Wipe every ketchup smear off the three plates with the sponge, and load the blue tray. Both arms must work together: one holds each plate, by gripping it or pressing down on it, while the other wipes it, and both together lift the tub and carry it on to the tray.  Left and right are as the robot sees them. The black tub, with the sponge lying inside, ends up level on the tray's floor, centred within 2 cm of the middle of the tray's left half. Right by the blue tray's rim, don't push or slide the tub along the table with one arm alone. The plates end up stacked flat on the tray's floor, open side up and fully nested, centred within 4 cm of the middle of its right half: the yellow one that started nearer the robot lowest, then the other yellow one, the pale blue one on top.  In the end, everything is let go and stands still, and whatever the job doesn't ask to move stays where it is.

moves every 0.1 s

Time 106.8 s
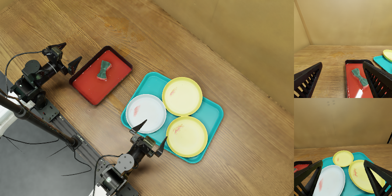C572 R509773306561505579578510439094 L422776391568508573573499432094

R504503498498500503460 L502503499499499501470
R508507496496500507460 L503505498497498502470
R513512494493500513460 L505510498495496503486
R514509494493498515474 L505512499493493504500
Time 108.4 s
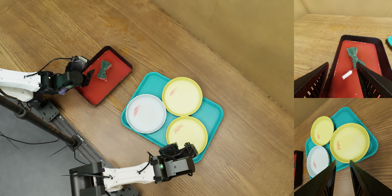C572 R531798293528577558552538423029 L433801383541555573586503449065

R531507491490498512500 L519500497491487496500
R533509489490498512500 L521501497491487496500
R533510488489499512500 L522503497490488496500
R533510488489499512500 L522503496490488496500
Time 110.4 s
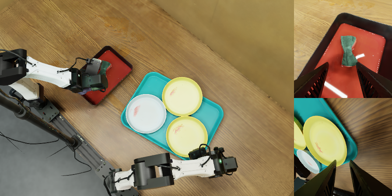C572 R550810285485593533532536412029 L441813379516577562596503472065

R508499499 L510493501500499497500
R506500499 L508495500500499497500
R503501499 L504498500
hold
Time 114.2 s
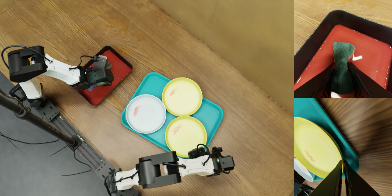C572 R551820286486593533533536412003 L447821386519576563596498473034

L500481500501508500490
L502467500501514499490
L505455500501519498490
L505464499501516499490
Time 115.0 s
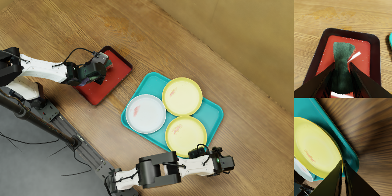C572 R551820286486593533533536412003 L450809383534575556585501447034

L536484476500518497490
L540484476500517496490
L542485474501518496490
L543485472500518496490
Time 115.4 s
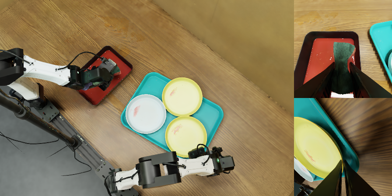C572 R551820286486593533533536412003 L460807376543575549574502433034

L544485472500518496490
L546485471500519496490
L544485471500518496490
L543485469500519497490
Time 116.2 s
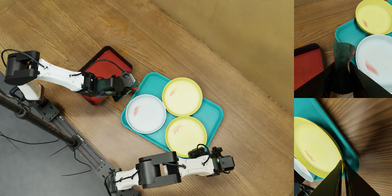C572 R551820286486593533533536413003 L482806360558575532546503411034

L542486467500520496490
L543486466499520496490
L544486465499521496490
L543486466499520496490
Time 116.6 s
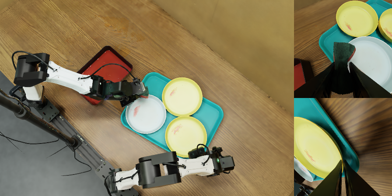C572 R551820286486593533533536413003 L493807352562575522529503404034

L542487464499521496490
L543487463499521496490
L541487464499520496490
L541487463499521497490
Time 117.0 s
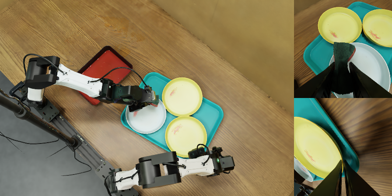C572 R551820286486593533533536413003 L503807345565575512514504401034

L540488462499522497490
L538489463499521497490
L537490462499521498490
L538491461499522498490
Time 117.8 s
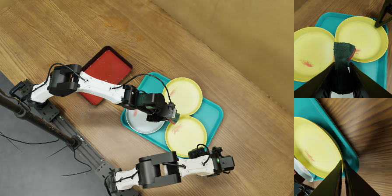C572 R551820286486593533533536413003 L527809327564576488476505403034

L536489460498522497490
L536490459498523497490
L532489463498520496490
L526493467498518496490
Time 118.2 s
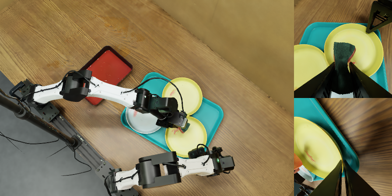C572 R551820286486593533533536413003 L536810319561576478461505408034

L522498469498516496490
L516511475497512496490
L509524480497509497490
L504518485497506498490
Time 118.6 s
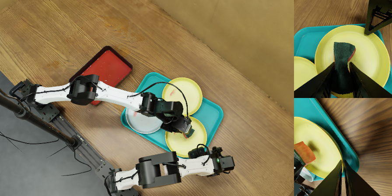C572 R551820286486593533533536413003 L542817314560575472452506413034

L500517487497505500490
L499516488497504500490
L500518490497504500490
L499521492498504502490
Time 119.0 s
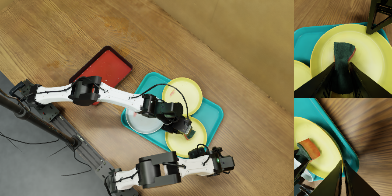C572 R551820286487594533533535412003 L544819314562573470451507413034

L506519500498504503490
L515517508499503503490
L517516509499503502490
L516517515
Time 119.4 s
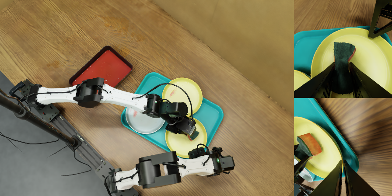C572 R551820286487594532533535412003 L548819313561572467448505415034

L501517507
L487517498
L475517490500500504490
L465516484501500506490
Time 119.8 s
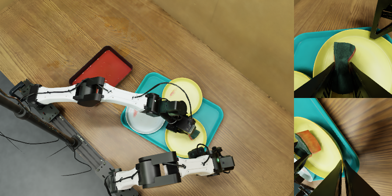C572 R551820286486594532534535413003 L548819314564569466448507415034

L467517485501499508490
L472518483500500508490
L487517493499501507490
L499516502499501507490
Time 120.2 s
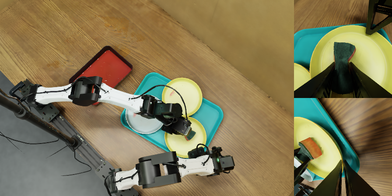C572 R550820286486594532534535413003 L544819313564570469450508414034

L509515510499502506490
L518515515498502504490
L515514513498502503490
L507515512
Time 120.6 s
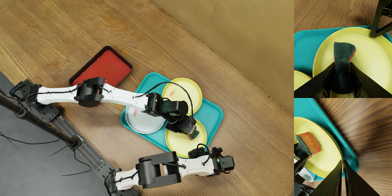C572 R551820286486594532532535412003 L548820314561572466447504415034

L498513505
L494510501
L494497501
L493486501
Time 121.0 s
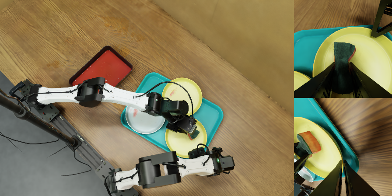C572 R551820286486594532532535412003 L548820314560572466447504415034

L494481501
L497474501
L500469500
L502465500
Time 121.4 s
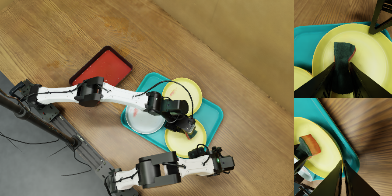C572 R551820286486593533534535413003 L546820315556576467447502415034

L504462500500500496490
L506461499499500495490
L506459498499500494490
L507456498499500494490
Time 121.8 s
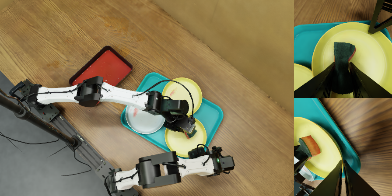C572 R551820287486593534534536413003 L545819315554578468448502415034

R500501498 L507454498499500494490
L509451497498500493490
R500501498 L509454497498501492490
R500501498 L509458496498501492490
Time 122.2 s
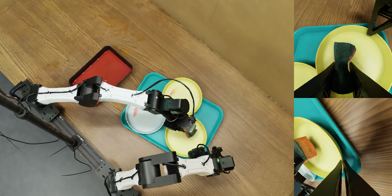C572 R551820287486593534532537413003 L545816316554578469448502415034

R500501498 L507462496498501493490
R500501498 L507462496498501493490
R500501498 L507462496498501493490
R500501498 L508462497498501493490
R500501498 L507464496498501493490
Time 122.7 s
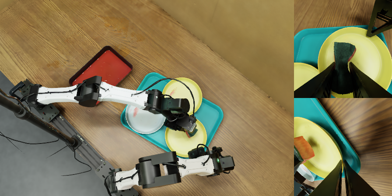C572 R551820286486593533533536413003 L546814315556577469448503415034

L506469497498501494490
L503478497498501496490
L501491497
L499503498
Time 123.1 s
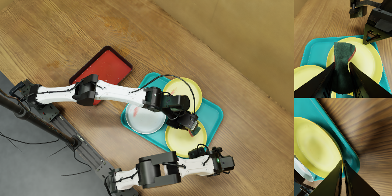C572 R551820286486593533533536412003 L547805315560573468448505415034

L499507499
L499507499
L499507500
L499507500
L499507500
L499507501
L499507500
L499507500
L499507501
L499507500
L499507500
L499506500
L499507500
L499506501
L499506500
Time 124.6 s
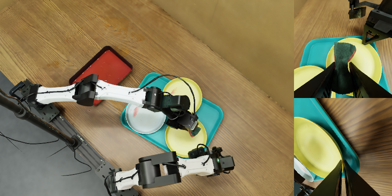C572 R551820286486593533533536413003 L547805315560573467447505415034

R500500500500500500527 L497505513501496500490
R500500500500500500527 L494505525503493500490
R500498499500500500516 L489499539504490500490
R501495498 L494476550505487494490
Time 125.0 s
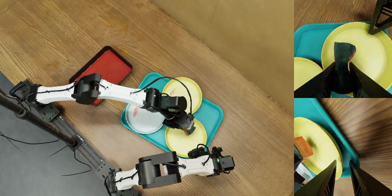C572 R551820286486593533533536413028 L543816320557576470450503413034

R501493498 L498458555506485490490
R501493499 L500460543505488492490
R503486497 L497468542506488494490
R504480495 L495475541506488494490
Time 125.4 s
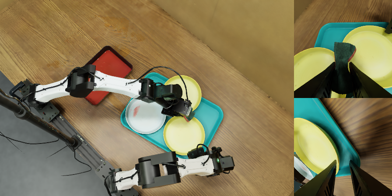C572 R549819286485593532533536413028 L542811333564574481461509408034

R508474493 L492477546506487494490
R512477495501500496500 L495474540505489494490
R511481501501498496500 L495471543506488494490
R509484507501496497500 L495469544506488493490
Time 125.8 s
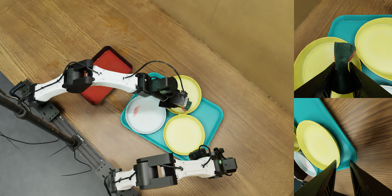C572 R551814284486593533534536413028 L540812344566574489470513406034

R508485509501496498500 L495470542506488493490
R509487522502493497500 L497472531505491494490
R509489537503490496500 L499474519504494495490
R506492536503490497500 L500475508503497496490
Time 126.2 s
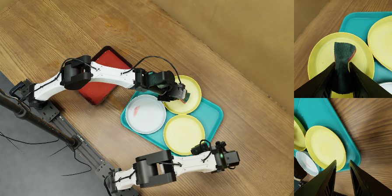C572 R553810289487594533540535415028 L538811353569573497478517404034

R505496537503490499500 L501474505502498496490
R506499538502489500500 L501474505502498495490
R506501543502488500500 L501474505502498495490
R504503546503487500500 L501477504502498496490
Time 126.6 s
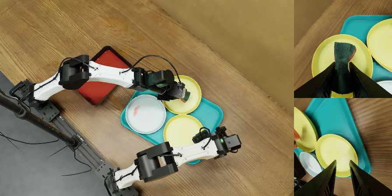C572 R555807303487593533554535423028 L538807353570571498479519404034

R504504546503487501500 L502485504501499497490
R504505544503488501500 L501496502
R504507545503488500500 L500502501
R503507542502488500500 L500503501
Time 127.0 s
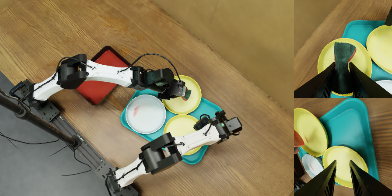C572 R557807315486593534563535431028 L538803353572570499480520404034

R503507539502489501500 L500503501
R502508531501491501500 L500503501
R501508525501493501500 L500503501
R500508521501494502500 L500503501
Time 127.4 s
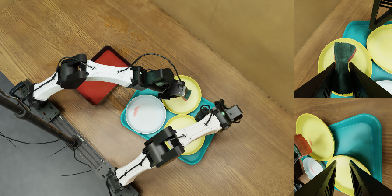C572 R558807326484593534571535439028 L538803354572570499480520404033

R500508520501494502500 L500503501
R500509518501495502500 L500503500
R498509516500495502500 L500503500
R498508514500496502500 L500503500
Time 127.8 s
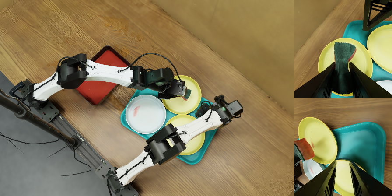C572 R559808330483592535574535442028 L538803354572569499480520404033

R498508514500496502500 L500503500
R498509514500496502500 L500503500
R498510513500497503500 L500503500
R497510509500497503500 L500503500
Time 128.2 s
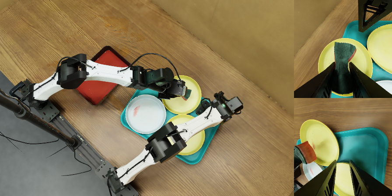C572 R560808333483592535576535445028 L538803354572569499480520404033

R497509507500498503500 L500503500
R497508505500499503500 L500503500
R497508505499499503500 L500502500
R497508505499499503500 L500502500
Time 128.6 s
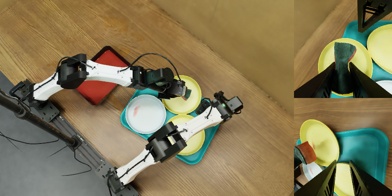C572 R560808333483592535576535446028 L538803354572569499480520404033

R497508505499499503500 L500502500
R497508504 L500502500
R498505503 L500502500
R499501502 L500502500
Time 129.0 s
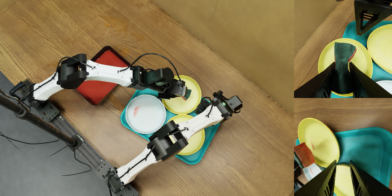C572 R559810334480592534576536446028 L538803354572569499480520404033

L500502500
L500502500
L500502500
L500502500
L500502500
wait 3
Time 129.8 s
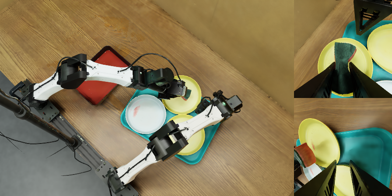C572 R559810335480592534576536446028 L538804354572570499480520404033

hold
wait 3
R497500504
R494500508501500501500
R492507510
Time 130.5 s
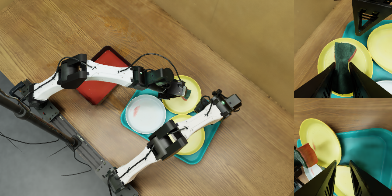C572 R558810336480592534576537447028 L538804354572570499480520404033

R492512509
R494513505
R492517501499502503500
R493518500499502503500
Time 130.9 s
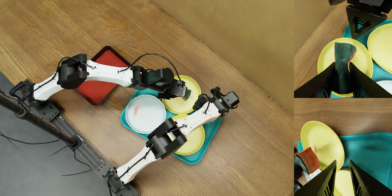C572 R557811339480592535577537447028 L538804354572570499480520404033

R493518500498501503500
R493518500498501503500
R493519500
R494519500
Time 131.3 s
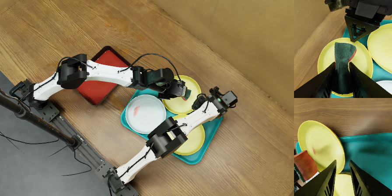C572 R556814340480591535576537447028 L538804354572570499480520404033

R493518499
R494515497
R494513496
R495511496
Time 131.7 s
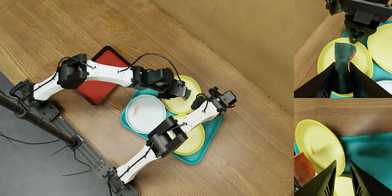C572 R556816341480591535576537447028 L538804354572570499480520404033

R495511496
R496510496
R496510496
R497508497
R498505498
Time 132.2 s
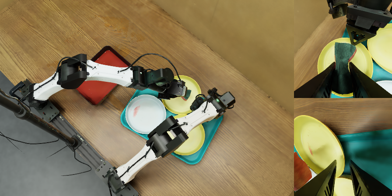C572 R555818340479592534575538446028 L538804354572570499480520404033

R499503499
hold
hold
hold
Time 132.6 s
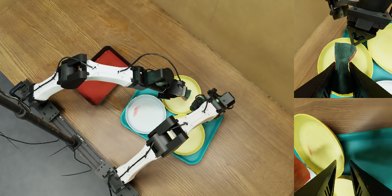C572 R554818340478592534575538446028 L538804354572570499480520404033

R500500500500500500472 L500499507502501500490
R500500500500500500472 L500498515504503501490
R500500500500500500493 L499509515504503501490
R500500499 L500521512503503500490
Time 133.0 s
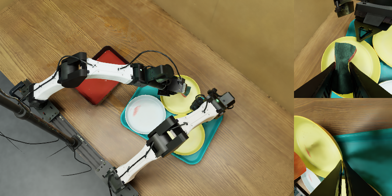C572 R554818340478591534575538446003 L539804359572569502480523405033

R502499502 L499534502501503500490
R504499505 L494546495500503503490
R504498505 L490548494499503505490
R504498505 L491543495499503505490
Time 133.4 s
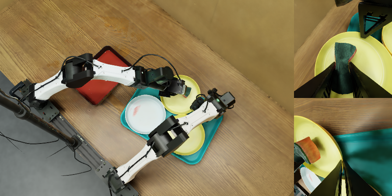C572 R554819340477591534574539445003 L540813360573568502479525405033

R504497505 L497527502499502504490
R504497505 L502515509499502503490
R504497505 L508509518499502502490
R503497504 L512508525
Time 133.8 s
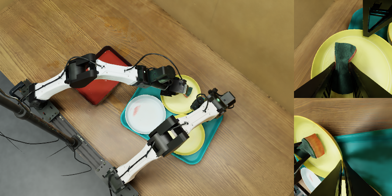C572 R555819341478592533574538444003 L543815362573568500478524405033

R503497504501498498499 L504510517
R502497503 L496513505
R502497502 L485517488500501504490
R502498500 L478519477500501504490
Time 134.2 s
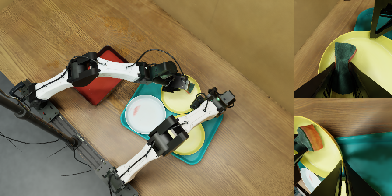C572 R555818341478592533574538445003 L544814366574567501478525406033

R502498500 L472520470499500505490
R502498500 L468521464499500507490
R503498499 L477520476498501507490
R503498499 L487517494498501507490
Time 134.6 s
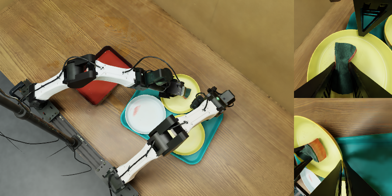C572 R555818342478592533576538447002 L540815360575567502478526406033

R502498499 L497512511498500506490
R502498500 L504509519498500505490
L509507525499500503490
L508508528
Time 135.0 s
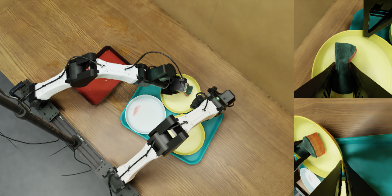C572 R555818342478592533576537446002 L543815364573568500478524405033

L499511512
L492514496
L490506491500501503490
L490496492499501504490
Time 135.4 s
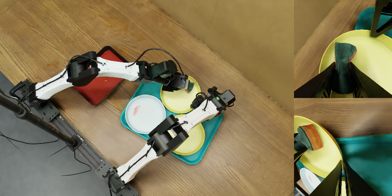C572 R555818342478592533576537446002 L544814367573568501478524405033

R499496500498500501499 L490480494499501504490
R499493500496500502499 L492466494500501503490
R502490501496501502499 L496456494
R503491501 L500454495500501497490
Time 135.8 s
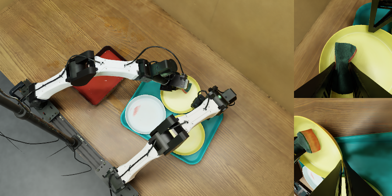C572 R555816342477592531575537445002 L541813366568574500476522405033

R502492501496501501499 L503451496501500495490
R499495498494501502499 L504451495501500495490
R499497499494501502499 L504449496501500494490
R498499499494501502499 L504449496501500493490
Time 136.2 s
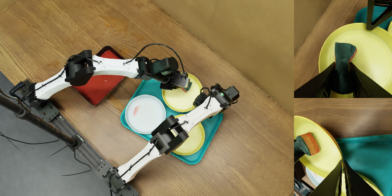C572 R556812342475593529574537444002 L540809366566575500476521405033

R497501499494501502499 L504450496501500493490
R497502499494501501499 L504451496500501493490
R497502499495500501499 L504453496500501493490
R496502499495500502499 L504454495500501493490
